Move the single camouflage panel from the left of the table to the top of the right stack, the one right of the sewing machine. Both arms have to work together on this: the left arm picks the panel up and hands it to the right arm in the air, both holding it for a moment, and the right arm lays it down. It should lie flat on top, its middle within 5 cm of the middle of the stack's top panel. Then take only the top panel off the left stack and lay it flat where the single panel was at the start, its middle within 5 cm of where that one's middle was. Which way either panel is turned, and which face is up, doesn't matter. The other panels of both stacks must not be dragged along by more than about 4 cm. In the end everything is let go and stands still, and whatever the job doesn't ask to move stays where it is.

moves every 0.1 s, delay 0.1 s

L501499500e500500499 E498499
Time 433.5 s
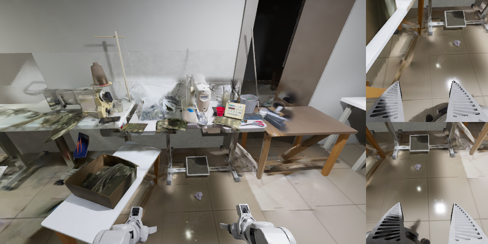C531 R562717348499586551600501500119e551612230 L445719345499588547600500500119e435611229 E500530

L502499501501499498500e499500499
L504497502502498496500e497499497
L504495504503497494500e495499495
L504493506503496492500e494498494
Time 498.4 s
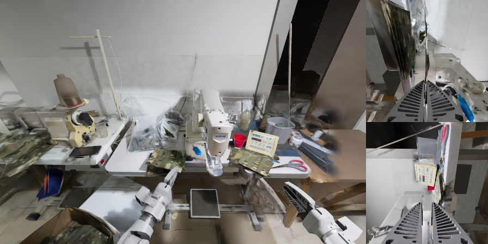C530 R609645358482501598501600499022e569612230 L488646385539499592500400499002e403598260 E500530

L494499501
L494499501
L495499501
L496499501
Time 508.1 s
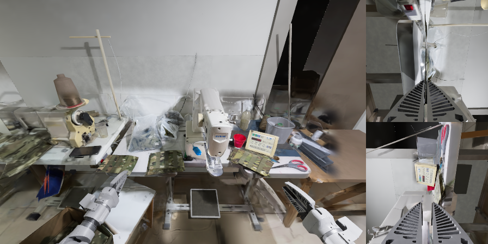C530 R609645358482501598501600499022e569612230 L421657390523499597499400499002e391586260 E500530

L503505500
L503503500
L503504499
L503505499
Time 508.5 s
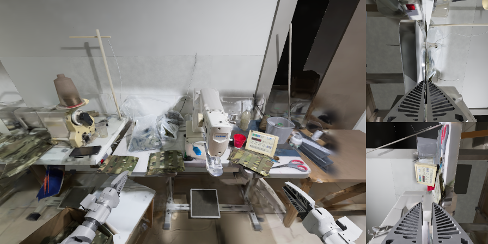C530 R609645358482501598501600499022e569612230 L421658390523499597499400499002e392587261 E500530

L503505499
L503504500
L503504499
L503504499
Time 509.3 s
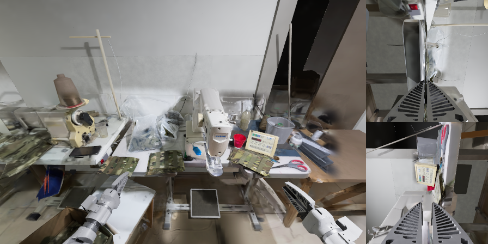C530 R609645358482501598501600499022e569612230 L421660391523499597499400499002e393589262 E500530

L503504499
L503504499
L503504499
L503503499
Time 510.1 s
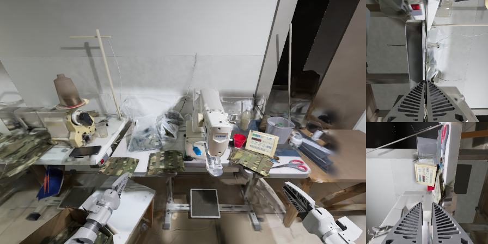C530 R609645358482501598501600499022e569612230 L421662391523499597499400499002e394590263 E500530

L502501499
hold
hold
hold
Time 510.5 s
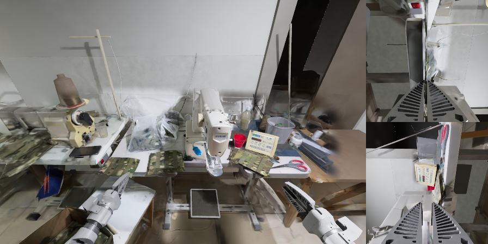C530 R609645358482501598501600499022e569612230 L422662390524499597499400499002e394590263 E500530

hold
L500500500500500500526
L500500500500500500526
L500500500500500500519
hold
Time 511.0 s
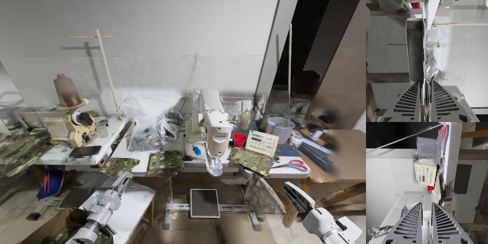C530 R609645358482501598501600499023e569612230 L422662390524499597499400499025e394590263 E500530

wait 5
L500500498
L499500497
L498500492
L496501487
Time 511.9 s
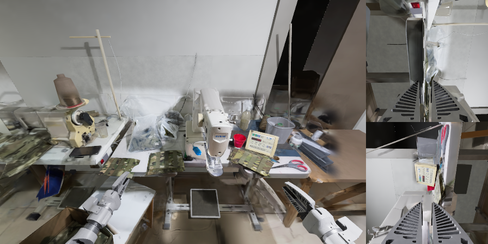C530 R609645358482501598501600499023e569612230 L422662390524499597499400499026e394590262 E500530

L494501486
L491500487
L491499486
L491499485
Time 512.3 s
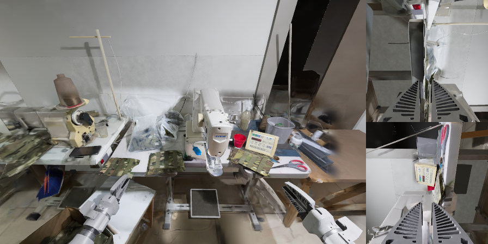C530 R609645358482501598501600499023e569612230 L422662384525499597499400499026e393589259 E500530

L492500490
L490491482
L488482472
L488480463
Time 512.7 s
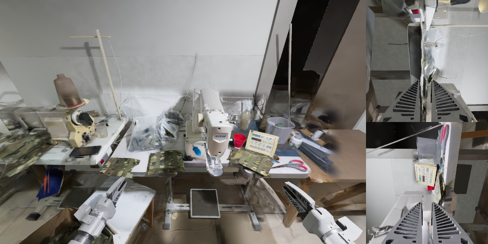C530 R609645358482501598501600499023e569612230 L420659379524498597499400498026e389585255 E500530

L488480460
L490483467
L492489473
L494495486
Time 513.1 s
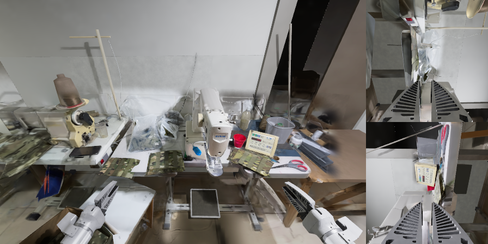C530 R609645358482501598501600499023e569612230 L417651366524498597499400498026e382576248 E500530

L496500495
L496500500
L496499500
L496499501
L496499501
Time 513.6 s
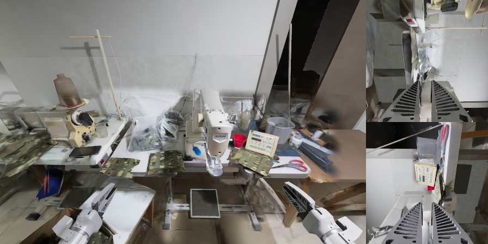C530 R609645358482501598501600499023e569612230 L416650363525499597499400499026e381573247 E500530

L498500501
hold
hold
hold
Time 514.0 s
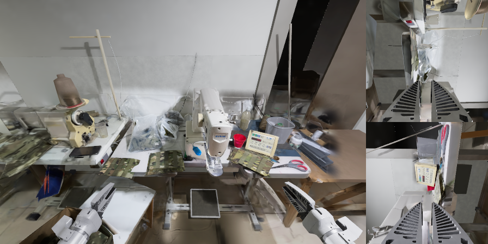C530 R609645358482501598501600499023e569612230 L416650363524499597499400499026e381573247 E500530

hold
hold
hold
hold
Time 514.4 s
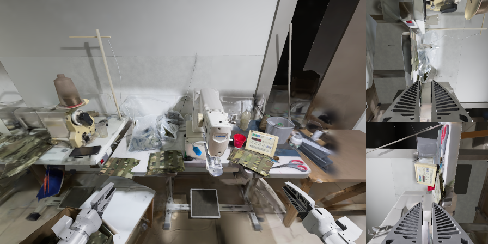C530 R609645358482501598501600499023e569612230 L416650363524499597499400499026e381573247 E500530

hold
hold
hold
hold
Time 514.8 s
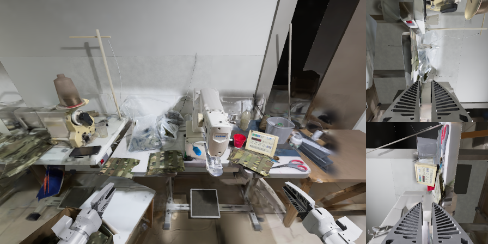C530 R609645358482501598501600499023e569612230 L416650363524499597499400499026e381573247 E500530

hold
hold
hold
hold
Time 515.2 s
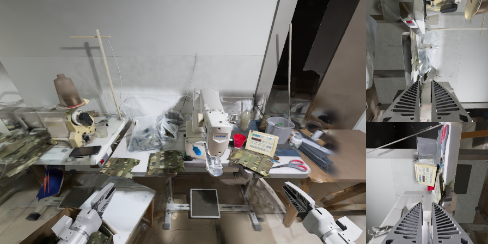C530 R609645358482501598501600499023e569612230 L416650363524499597499400499026e381573247 E500530

done
